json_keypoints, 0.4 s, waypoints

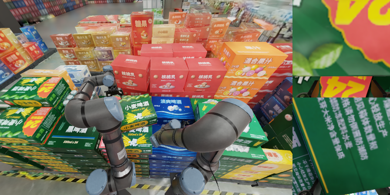R 279 -440 1019, -14 -97 -20, -36 -14 92, 87. L 629 262 1094, -14 -4 -99, -25 97 -1, 87. Camera -120 -32 1865, 71 2 -71, -1 -100 -3
{"right": {"points": [295.5, -323.5, 1043.2, 298.2, -432.3, 969.5, 259.7, -447.4, 1068.4]}, "left": {"points": [645.7, 267.4, 1212.9, 615.9, 314.2, 1093.8, 642.5, 210.6, 1094.5]}}

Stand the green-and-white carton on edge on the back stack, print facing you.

{"right": {"points": [297.9, -327.6, 1054.5, 301.1, -436.7, 981.1, 260.2, -451.1, 1079.3]}, "left": {"points": [645.6, 267.4, 1212.9, 615.9, 314.2, 1093.8, 642.5, 210.6, 1094.5]}}
